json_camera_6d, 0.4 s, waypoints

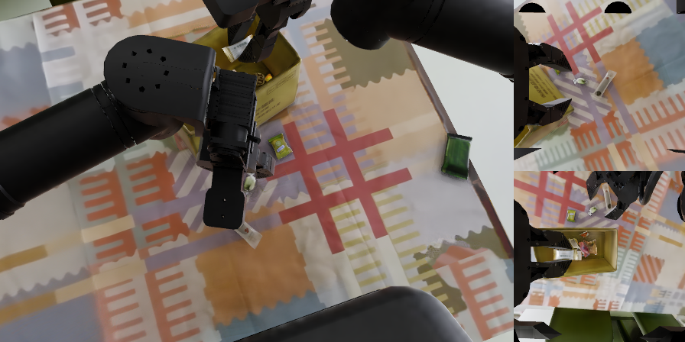R -23 -201 683, -33 23 91, -52 -85 2, 25. L -31 -6 720, 5 18 98, -99 -13 7, 64. Camera 793, 0 -28 -96
{"right": {"position": [-0.023, -0.201, 0.683], "rotation": [-0.783, 0.472, -0.404, -0.524, -0.852, 0.020], "gripper": 0.025}, "left": {"position": [-0.031, -0.006, 0.720], "rotation": [-0.138, 0.976, -0.170, -0.989, -0.127, 0.073], "gripper": 0.064}}

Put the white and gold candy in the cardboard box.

{"right": {"position": [-0.023, -0.201, 0.683], "rotation": [-0.784, 0.472, -0.403, -0.523, -0.852, 0.019], "gripper": 0.023}, "left": {"position": [-0.020, 0.006, 0.753], "rotation": [-0.195, 0.961, -0.198, -0.981, -0.188, 0.052], "gripper": 0.056}}
